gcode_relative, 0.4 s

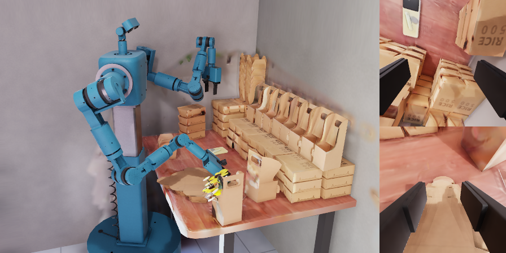R 540 -172 53, 73 11 -67, 14 -99 -1, 40. L 422 400 335, 0 0 -100, -66 75 0, 72. Camera 512 -1778 896, -9 93 -34, 99 10 0

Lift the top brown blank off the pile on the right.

T1 G91 G1 X-15.8 Y0.3 Z7.0 A3.1 B-0.7 C-0.8 S17.5
